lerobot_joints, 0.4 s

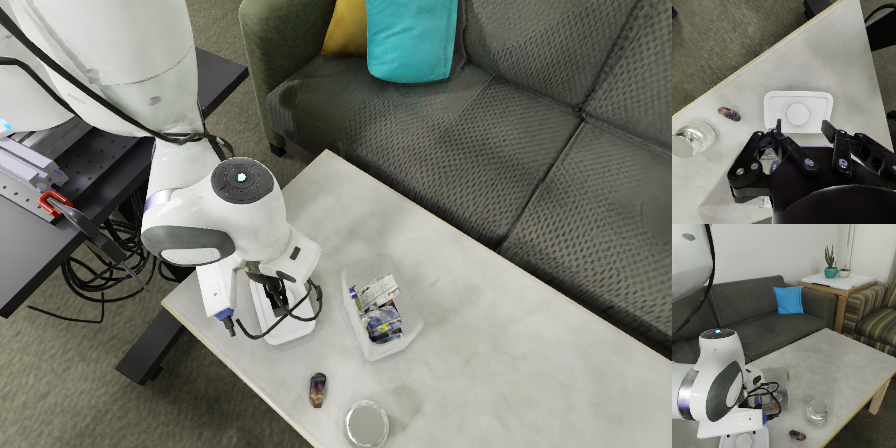R joints -5 61 -5 -123 -43 187 -15, 425 -23 101, -2 -1 -100, -75 66 1, 72. Camera 665 -222 814, -25 46 -85, 88 48 0
{"j1.pos": -5.0, "j2.pos": 61.5, "j3.pos": -5.4, "j4.pos": -122.9, "j5.pos": -42.9, "j6.pos": 186.5, "j7.pos": -14.8, "grip.pos": 82}

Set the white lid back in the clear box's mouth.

{"j1.pos": -4.8, "j2.pos": 62.2, "j3.pos": -6.1, "j4.pos": -122.8, "j5.pos": -45.4, "j6.pos": 189.1, "j7.pos": -12.5, "grip.pos": 82}
